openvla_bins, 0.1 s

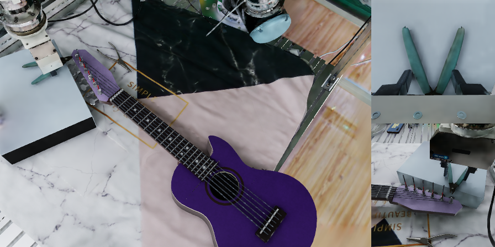R -360 -155 828, -6 46 89, -55 -75 36, 53. Camera 758, 6 -47 -88

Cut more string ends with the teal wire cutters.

129 129 128 129 130 127 122
